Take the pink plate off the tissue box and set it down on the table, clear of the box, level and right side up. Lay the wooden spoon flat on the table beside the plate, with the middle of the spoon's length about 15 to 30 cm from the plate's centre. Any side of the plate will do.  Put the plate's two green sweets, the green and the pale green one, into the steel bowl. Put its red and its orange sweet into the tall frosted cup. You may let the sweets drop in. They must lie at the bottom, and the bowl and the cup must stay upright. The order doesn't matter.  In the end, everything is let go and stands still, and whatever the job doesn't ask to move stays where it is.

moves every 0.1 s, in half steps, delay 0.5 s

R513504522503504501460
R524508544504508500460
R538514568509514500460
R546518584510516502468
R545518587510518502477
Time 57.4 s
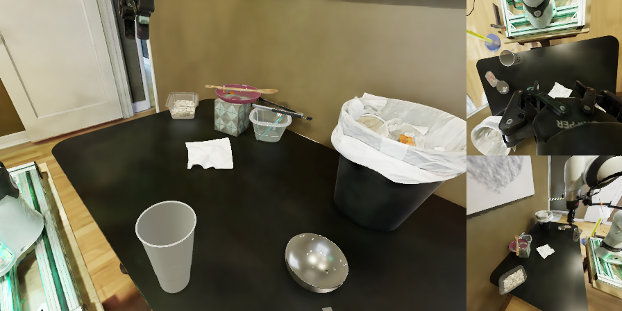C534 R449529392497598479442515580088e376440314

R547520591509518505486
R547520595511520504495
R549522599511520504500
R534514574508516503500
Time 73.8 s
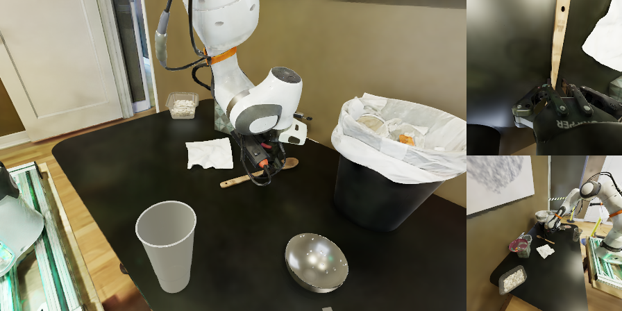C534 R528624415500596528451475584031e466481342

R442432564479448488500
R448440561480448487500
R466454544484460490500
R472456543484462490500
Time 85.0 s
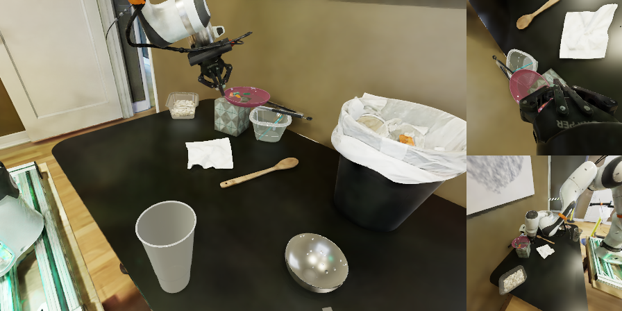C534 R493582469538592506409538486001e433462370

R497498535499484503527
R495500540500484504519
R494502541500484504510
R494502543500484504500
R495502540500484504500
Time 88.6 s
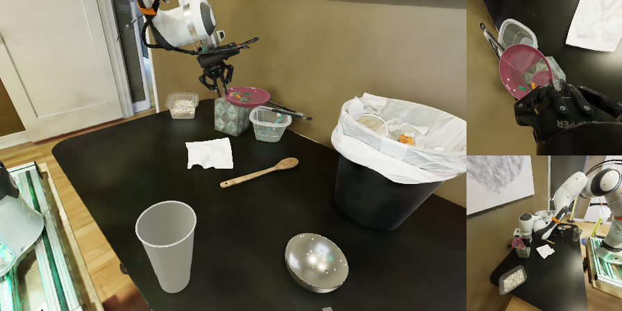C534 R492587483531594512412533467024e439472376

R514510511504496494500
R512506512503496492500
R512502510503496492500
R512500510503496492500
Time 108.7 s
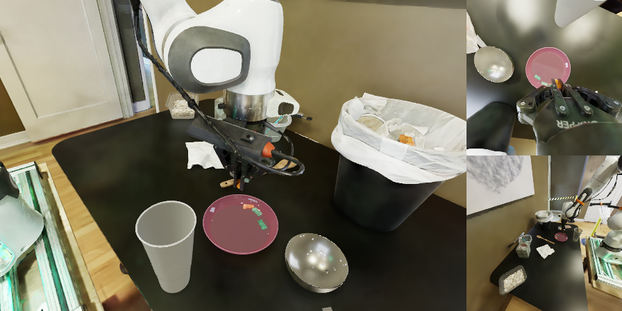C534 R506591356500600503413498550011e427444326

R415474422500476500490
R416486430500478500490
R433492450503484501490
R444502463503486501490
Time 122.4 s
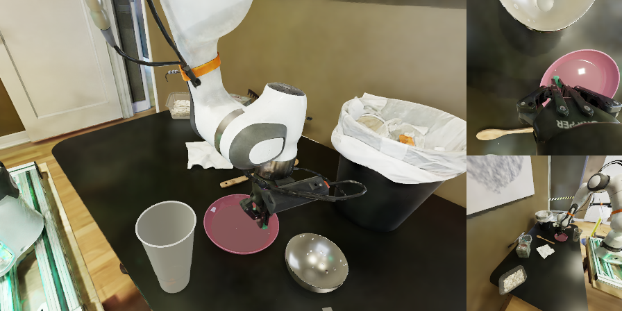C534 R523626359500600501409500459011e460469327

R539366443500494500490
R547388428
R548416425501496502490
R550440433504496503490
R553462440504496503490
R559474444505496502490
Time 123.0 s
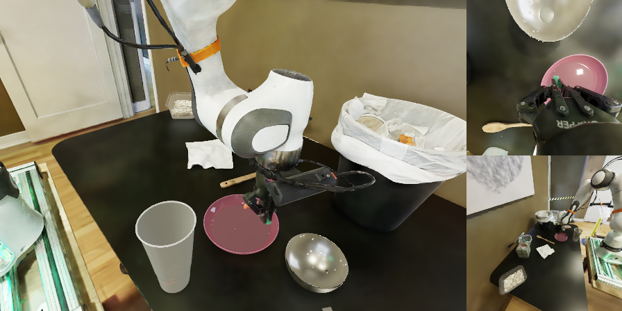C534 R525617356500600500410500457011e457465324

R560482450505496502490
R551488468505498502490
R547498477506498504490
R542506486506498504490
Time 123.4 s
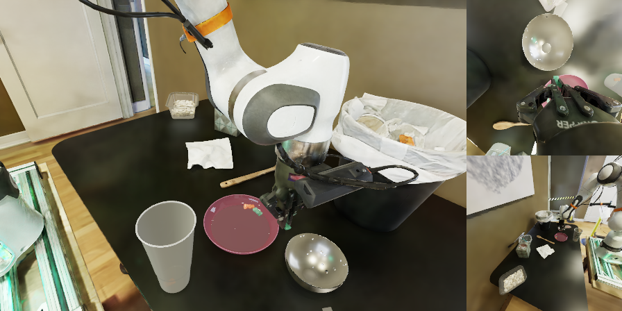C534 R532606342501600498411500454011e452460318

R540508487505498502490
R539508488
R535504489
R531502491
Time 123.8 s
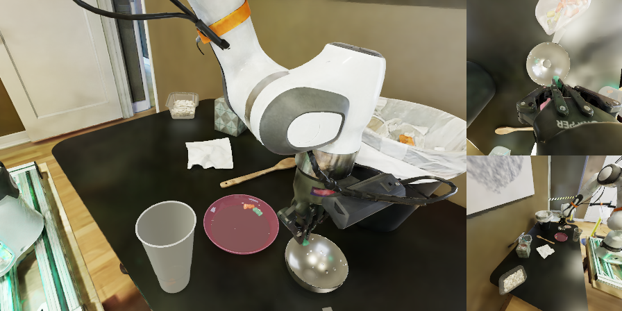C534 R538605332501600498412500452011e452461314

R530498492
R530496492
R530496492
R528496493
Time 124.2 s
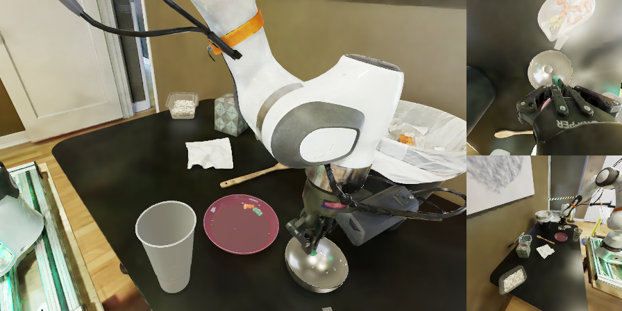C534 R541607329500600499413499451011e455464312

R523494497
R521492501
R518488505
R518486505
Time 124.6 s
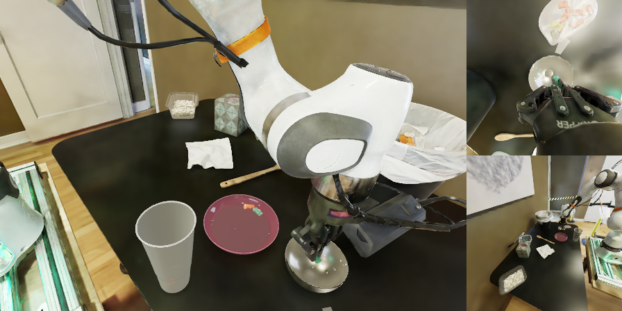C534 R543609326500600499413500451011e456466311

R518486505
R516486505
R514488506
R509492509
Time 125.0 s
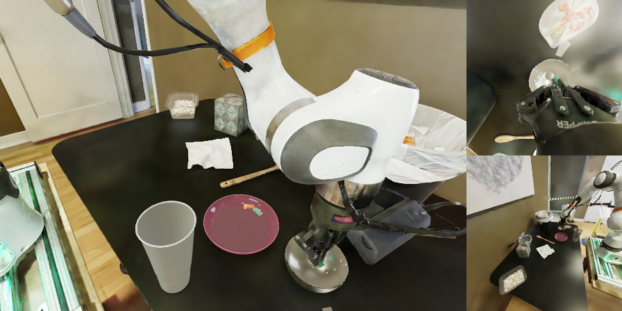C534 R544610325500600499413500451011e457467310

R505496511
R502500508
R500502504
hold
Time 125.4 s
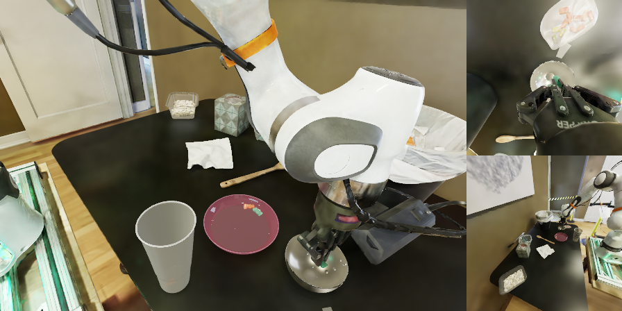C534 R546609324500600499413500451011e457467310

hold
hold
hold
hold
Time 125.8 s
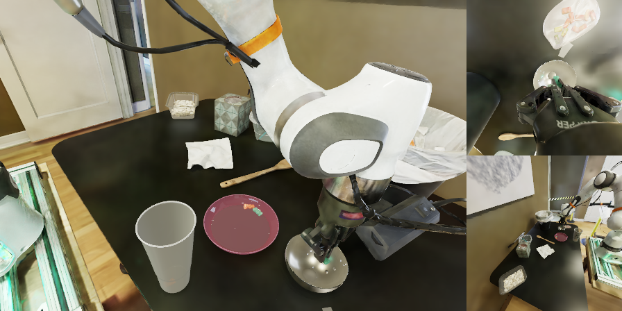C534 R547608326500600500413500451011e457468310

hold
R498498501500498500514
R500498500500498500512
R493490508502498499512
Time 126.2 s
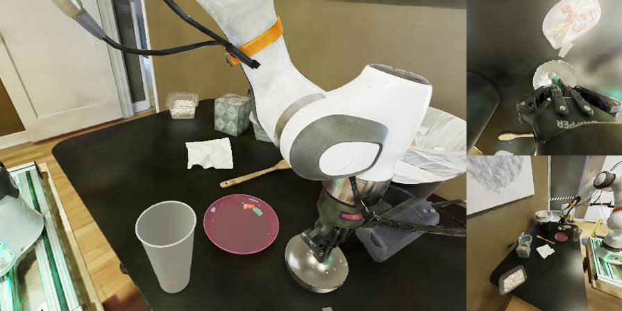C534 R547609326500600500413500451011e458468310

R486482518
R471472541503498496500
R455464558502496495500
R456466546502498495500
R448474552501498493500
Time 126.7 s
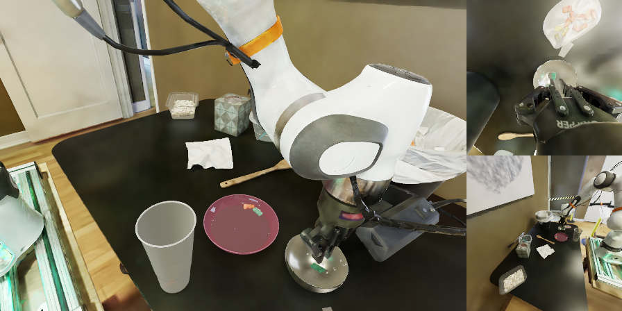C534 R547608326500600501413500451022e458468310

R443482557500500491500
R436490569501500488500
R446492553500502491500
R445496556498502492500
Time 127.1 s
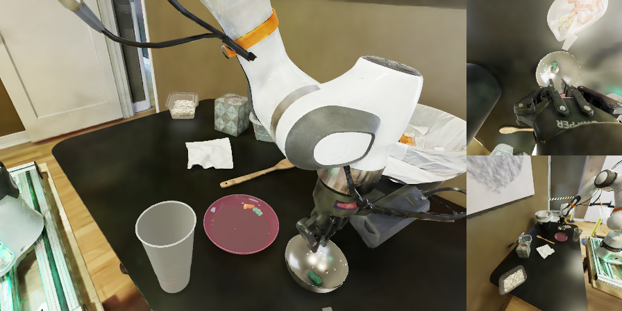C534 R545607332500600503414502449024e456466311

R446500558499502489500
R441506567499500489500
R449504554497500490500
R449506554497500490500
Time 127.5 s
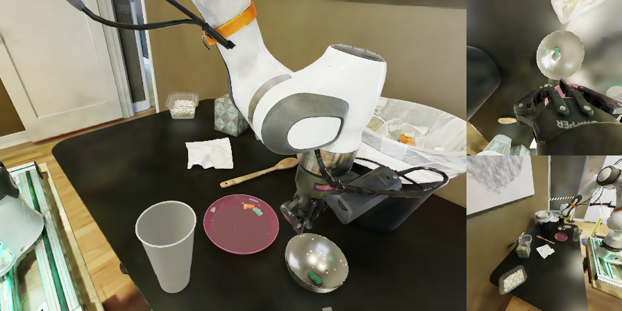C534 R539605342502600506416505446024e454463313

R451508553498500487500
R448512557498500487500
R453510545496500488500
R459512538497500490500
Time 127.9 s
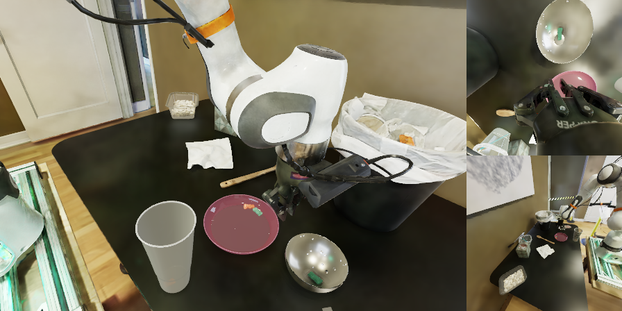C534 R532607352505600508416508446024e453461317

R467510532497500490500
R470510526499500489500
R474512524500500491500
R477510520500500491500
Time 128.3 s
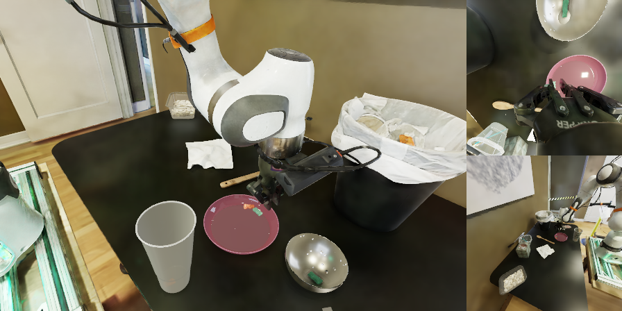C534 R526610362507599510417512445024e453461321

R479510517499500494500
R483510515499502494500
R483510515499502494500
R485510514501502493500
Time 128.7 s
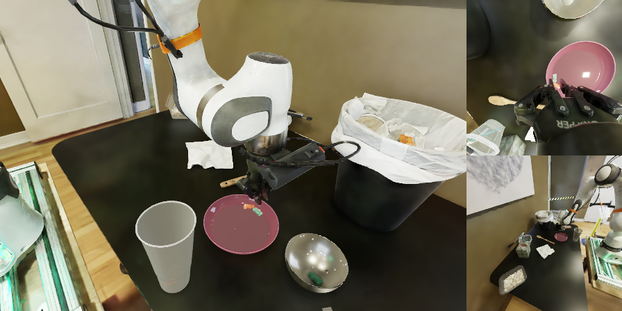C534 R522613368510599510419514444024e453461326

R483510515501500493500
R486508512
R487504506
R491502504
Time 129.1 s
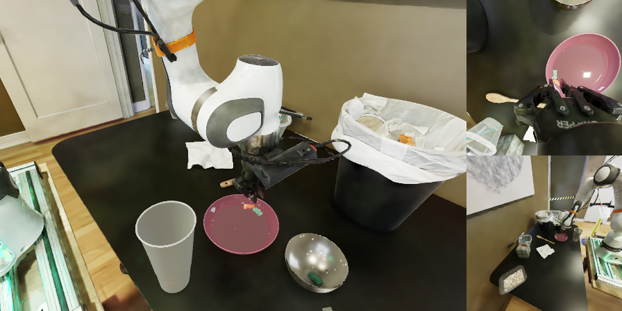C534 R519614371511599510419515443024e453462328

R492500502
R492500502
R492500502
R492500502
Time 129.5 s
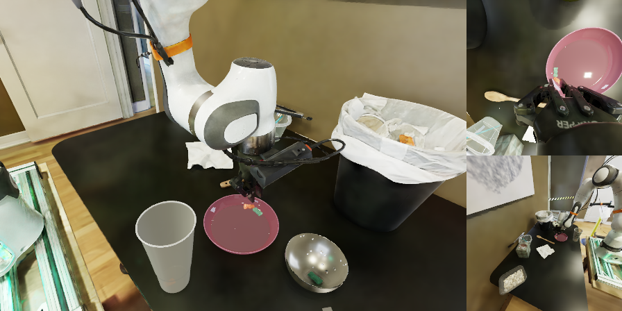C534 R518616373512599510420516443024e454462330

R494498501
R497496499
R499496498
R501494497
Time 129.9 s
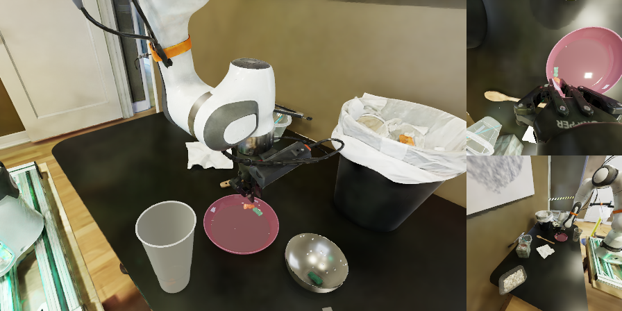C534 R518616373513599511420517443024e454462331

R501494497
R499494498
R499496498
R499496498
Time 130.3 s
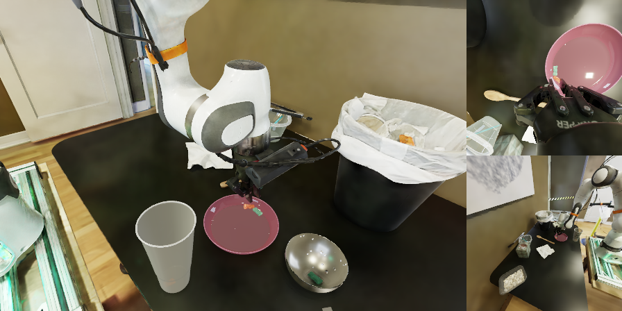C534 R517616374514598511420518443024e454462332

hold
hold
hold
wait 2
R506510490499496503500
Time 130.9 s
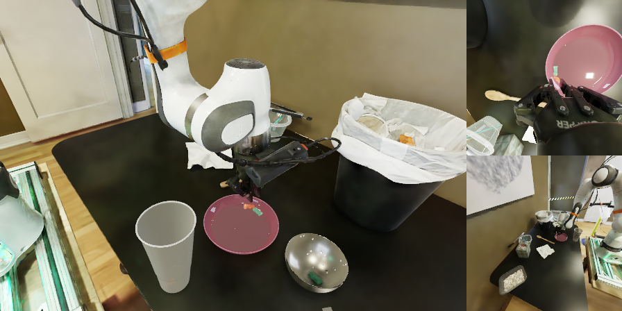C534 R517616373514598511420518443024e454462332

R514520482499492503500
R519530475501488502500
R524536472501486502500
R524536481501488502500
R522538496503490501500
R520538508503492501500
R517536512503494501500
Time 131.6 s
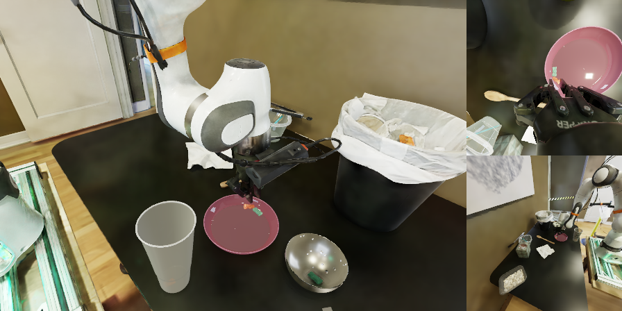C534 R517616372514598510420517443024e454462331

R517536512504494500500
R516536510
R516530510
R518530509
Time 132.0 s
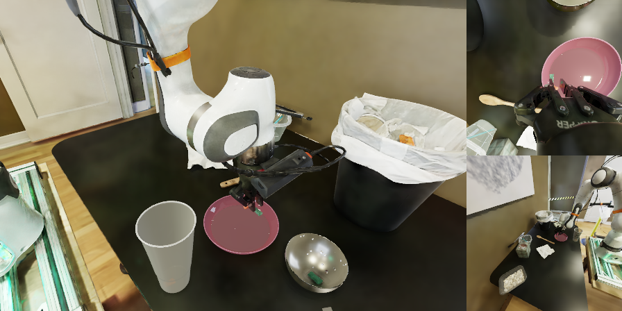C534 R519619368513599510422516440024e456464329

R518530509
R520528508
R517524507
R518522509
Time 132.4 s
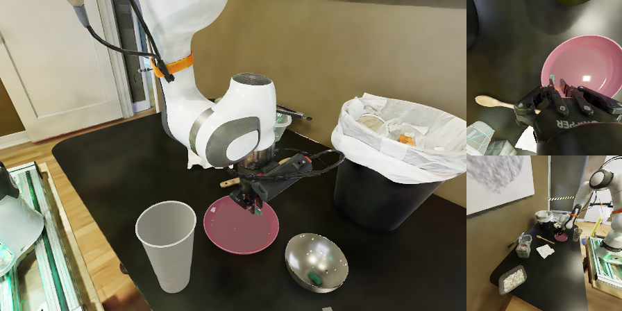C534 R519621368512599510422516439024e457466329

R516518510
R516518510
R515516508
R512516507
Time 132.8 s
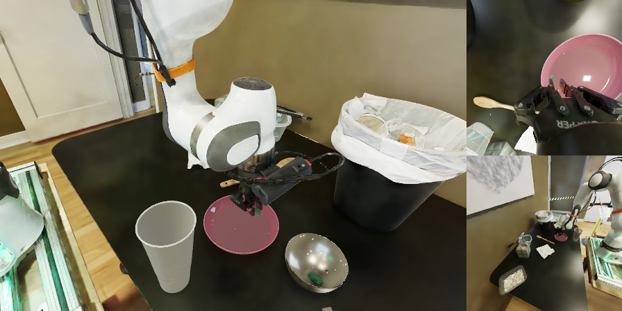C534 R519623368512599511422516439024e459467329

R509514505
R505508502
R503504501
R500506500
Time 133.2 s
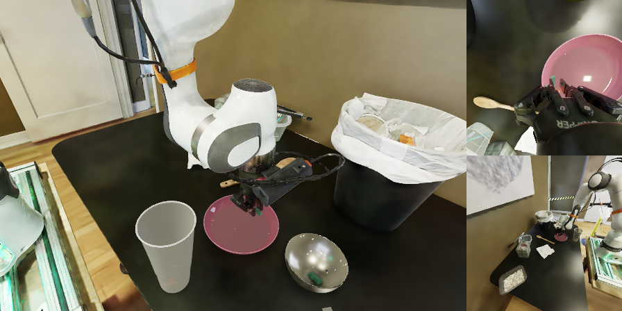C534 R519624369512599511423517439024e459468329

R497506499
R497506499
R497504499
R497504499498502501477
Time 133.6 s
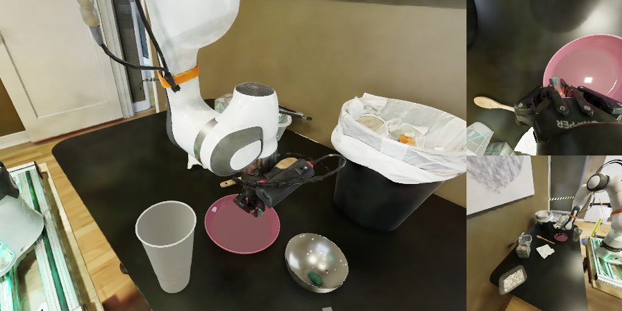C534 R521625369513598512424518438024e460470329

R497506499498502501477
R497506499498502501480
R496504500499502503489
R495486498501502502490
R495466498501502502490
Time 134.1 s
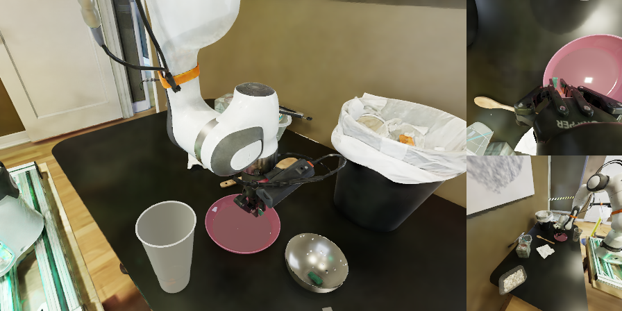C534 R521625369513598512424518438022e461470329

R498440492499516503490
R501412484496530506490
R510398462495544509490
R514394446494552510490
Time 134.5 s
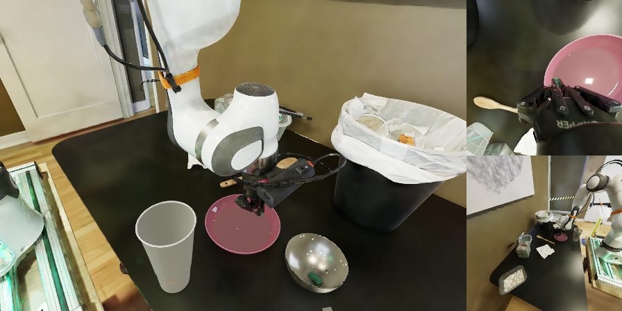C534 R522625369514598512424518437011e460469330

R517404429495556512490
R517418420495558512490
R520434419497558513490
R523444420497558513490
R527454420500560513490
